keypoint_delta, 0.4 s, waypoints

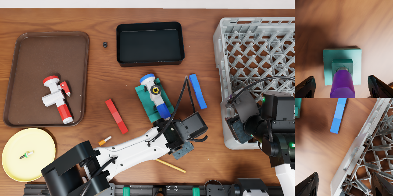R 263 715 196, -16 85 50, 86 -13 49, 56. L 103 834 143, 23 96 13, 52 -1 -86, 55. Camera 898, 0 94 34, 100 0 0

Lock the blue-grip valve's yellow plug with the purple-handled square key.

R500500500496501498504500502 L500501500495500507504500492
